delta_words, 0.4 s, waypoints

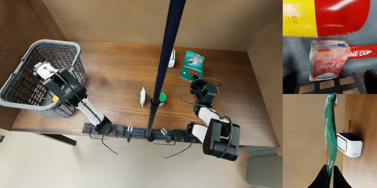R 345 706 493, -3 18 98, -6 98 -18, 9. L -442 787 438, 4 99 14, 24 -14 96, 81. Camera 881, 2 88 47, 100 -2 0

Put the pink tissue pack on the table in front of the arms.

R right 0 close 9 L right 2 down 52 away 3 cw 6 open 1
